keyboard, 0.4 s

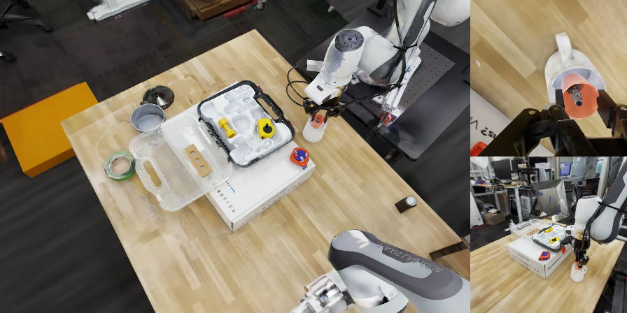R 291 923 622, 1 100 -1, 99 -1 -14, 40. Camera 1027, 0 89 46, 100 0 0

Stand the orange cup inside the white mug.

> a1 f5 s1 x15
